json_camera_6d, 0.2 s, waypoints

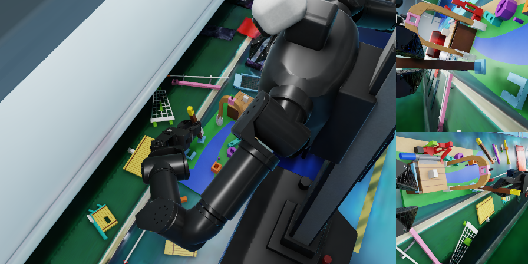R 216 -282 1491, -58 80 15, -70 -59 40, 22. L -9 -34 1370, 42 -40 81, -91 -17 39, 14. Camera 1265, 0 -56 -83
{"right": {"position": [0.216, -0.282, 1.491], "rotation": [-0.407, -0.125, -0.905, -0.704, -0.588, 0.398], "gripper": 0.022}, "left": {"position": [-0.009, -0.034, 1.370], "rotation": [0.015, 0.900, 0.436, -0.905, -0.173, 0.388], "gripper": 0.014}}

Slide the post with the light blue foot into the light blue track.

{"right": {"position": [0.216, -0.282, 1.491], "rotation": [-0.407, -0.124, -0.905, -0.704, -0.588, 0.398], "gripper": 0.022}, "left": {"position": [-0.005, -0.027, 1.371], "rotation": [-0.120, 0.877, 0.465, -0.880, -0.311, 0.359], "gripper": 0.000}}
